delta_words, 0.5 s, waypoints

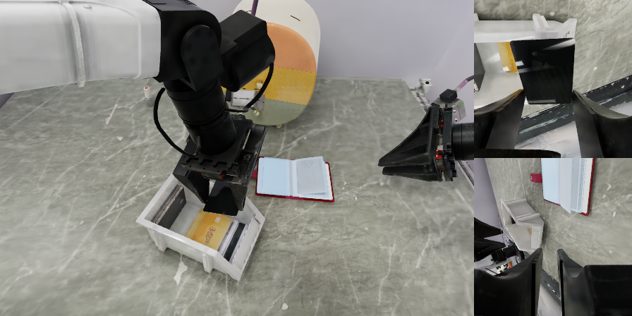R 266 374 326, -73 55 41, 57 82 -8, 19. L -10 370 252, 24 97 6, 92 -21 -34, 54. Camera 501, 2 75 66, 100 -3 0

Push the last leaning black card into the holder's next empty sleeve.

R left 58 down 17 away 13 cw 1 open 1 L right 102 down 29 away 44 tipnear 3 ccw 8 tipright 14 close 4
